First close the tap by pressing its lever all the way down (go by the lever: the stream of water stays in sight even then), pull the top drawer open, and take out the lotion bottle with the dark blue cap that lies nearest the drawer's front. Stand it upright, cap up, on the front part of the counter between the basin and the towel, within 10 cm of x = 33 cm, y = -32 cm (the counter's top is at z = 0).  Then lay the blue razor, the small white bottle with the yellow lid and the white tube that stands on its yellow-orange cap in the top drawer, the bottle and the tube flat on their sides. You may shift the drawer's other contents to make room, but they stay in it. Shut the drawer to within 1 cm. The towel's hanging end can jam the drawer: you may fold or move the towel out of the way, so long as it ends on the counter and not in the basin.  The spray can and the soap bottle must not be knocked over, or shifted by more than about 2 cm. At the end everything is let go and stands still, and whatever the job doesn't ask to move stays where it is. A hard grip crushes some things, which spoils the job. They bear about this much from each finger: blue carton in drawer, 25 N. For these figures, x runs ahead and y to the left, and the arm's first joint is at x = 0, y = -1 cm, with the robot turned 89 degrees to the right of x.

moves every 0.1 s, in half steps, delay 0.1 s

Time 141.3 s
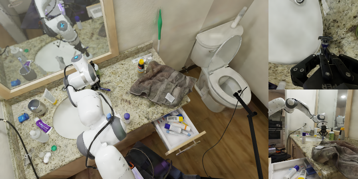C563 R438779394520598496517501599010e468686287

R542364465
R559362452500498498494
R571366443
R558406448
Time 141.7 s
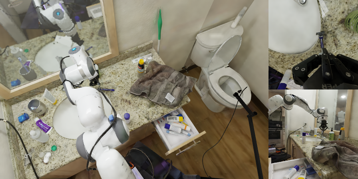C563 R441761392519598496518500598000e471678284

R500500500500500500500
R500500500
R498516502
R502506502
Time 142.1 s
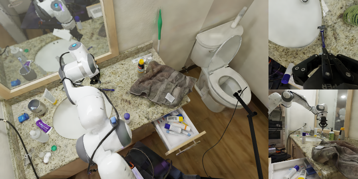C563 R444755390519598496518501598000e473673281

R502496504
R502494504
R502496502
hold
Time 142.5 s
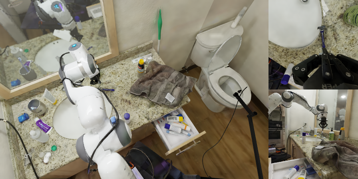C563 R444755391519598496518500598000e473673282

hold
hold
R503528506500494500530
R503558510502486498530
R503568512502482498527
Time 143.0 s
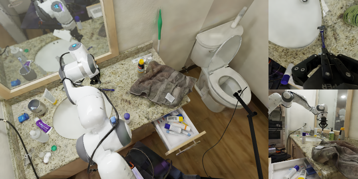C563 R444755391519598496518500598008e472674282

R504586514502478498517
R502592514501474496508
R501580512502476498500
R503578510502478498500
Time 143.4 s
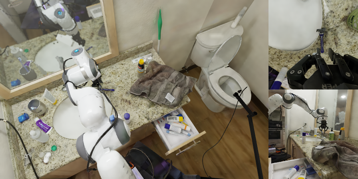C563 R444769393520598498509500600030e471677284

R507570507502480498500
R509560505502482498500
R510552503502486498500
R510544501502488500500
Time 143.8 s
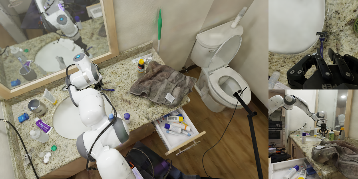C563 R445778394521598500503500600030e470680285

R508538501500490500500
R508532501500492500500
R506528501500494500500
R506526501502494500500
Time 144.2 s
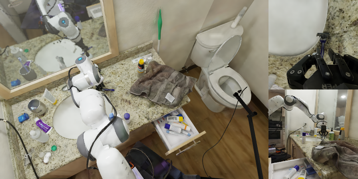C563 R446782394521598499502500600030e470682286

R504524500502494500500
R504524500502494500500
R504524500502494500500
R504520500502494500500
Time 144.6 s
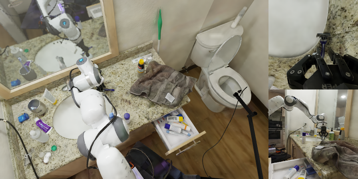C563 R446785394521598500502500600030e470682287

R504514500502494500500
R502510500500494500500
R502506500500494500500
R502506500500494500500
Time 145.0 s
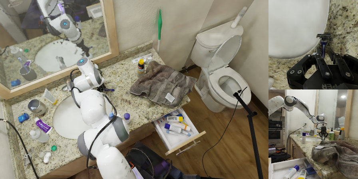C563 R447786394521598500502500600030e470683287

R502506500500494500500
R500506500
R500504500
hold
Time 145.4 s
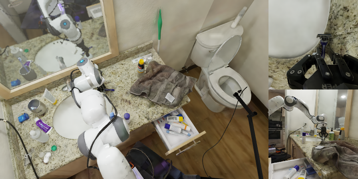C563 R447787394521598500500500600030e470683287

hold
hold
hold
hold
R502498498500500500469
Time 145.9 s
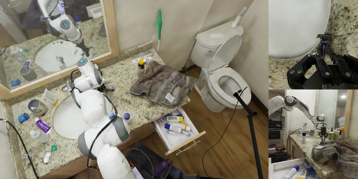C563 R447787394521598500499500600030e471683287

R502498498500500500469
R502498498500500500473
R500498498500500500483
R500498498500500500489
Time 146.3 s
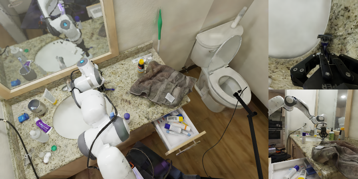C563 R447787394521598500499500600011e471683287

R500498498500500500489
R500498498500500500489
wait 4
R496470499
R492440499
R495410493
